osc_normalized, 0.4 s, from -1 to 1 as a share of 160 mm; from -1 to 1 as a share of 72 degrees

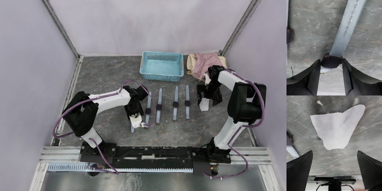R 307 -321 42, -2 0 -100, -5 -100 0, 86. L 241 135 49, 2 0 -100, -39 92 0, 42. Camera -128 25 869, 50 6 -87, 6 -100 -3

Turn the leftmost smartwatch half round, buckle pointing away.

[0.000, 0.000, 0.000, 0.000, 0.000, 0.000, -1.00, 0.001, 0.002, -0.054, -0.001, 0.001, 0.005, 0.27]
